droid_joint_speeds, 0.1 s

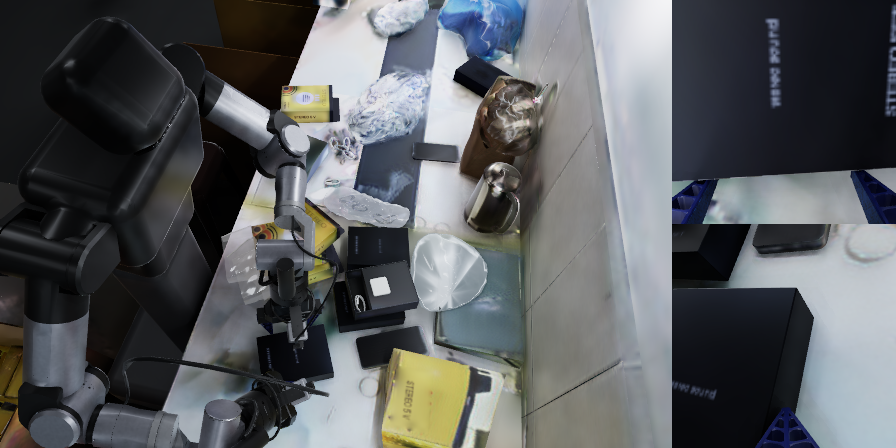R joints -4 -40 7 -91 -82 58 -130, 347 -216 41, 37 64 -67, 58 -73 -36, 0. L joints -59 15 -67 -83 52 74 78, 290 -89 41, 1 -26 -97, -91 -41 10, 89. Camera 491 -474 1159, -11 54 -84, 98 21 0

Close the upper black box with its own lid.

[0.02, -0.08, -0.03, -0.20, 0.02, 0.04, 0.22, 1.00, -0.07, 0.09, 0.04, -0.20, 0.07, 0.13, -0.09, 0.13]
